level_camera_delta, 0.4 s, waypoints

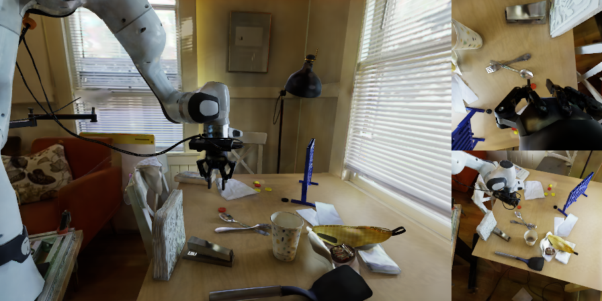R -27 294 728, 1 100 -3, -97 2 24, 46. Camera 428, 0 22 98, 100 -2 0

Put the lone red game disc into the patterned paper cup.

R520546572504487502501
